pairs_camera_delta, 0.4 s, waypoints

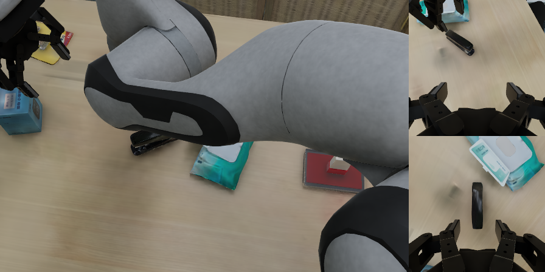R -100 -55 848, 0 44 90, 38 83 -41, 50. L -276 -109 802, 37 58 73, -49 78 -38, 80. Camera 893, 0 -44 -90

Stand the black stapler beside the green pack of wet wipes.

done
